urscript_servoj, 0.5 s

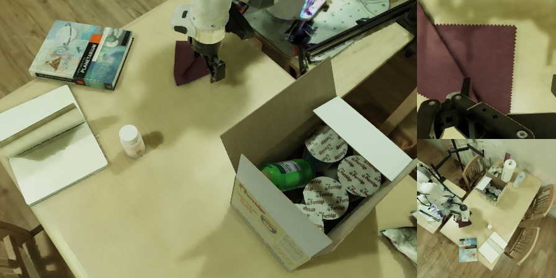R joints -4 5 9 -157 -20 160 35, 382 34 29, -2 -11 -99, 18 98 -11, 88. Camera 791 509 833, -30 -34 -89, -75 66 0
servoj([-0.0701, 0.0916, 0.1573, -2.7367, -0.3461, 2.7851, 0.6180])
rq_move(0)

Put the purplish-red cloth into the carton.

servoj([-0.0688, 0.1650, 0.1252, -2.7210, -0.4271, 2.8379, 0.6711])
rq_move(115)
